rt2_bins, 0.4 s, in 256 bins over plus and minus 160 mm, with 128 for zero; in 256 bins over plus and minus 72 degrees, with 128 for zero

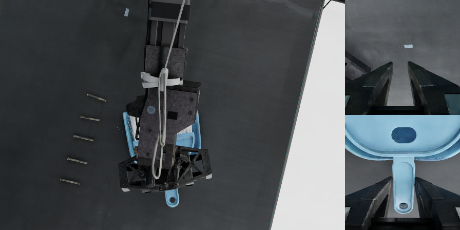R -106 42 50, -10 18 -98, -91 -42 1, 24. L 124 293 132, 0 0 -100, 1 -100 0, 16. Camera -109 8 693, 5 -13 -99, -96 -27 -1

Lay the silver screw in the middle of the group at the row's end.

0 127 130 128 128 128 128 255 128 128 128 128 128 128 193
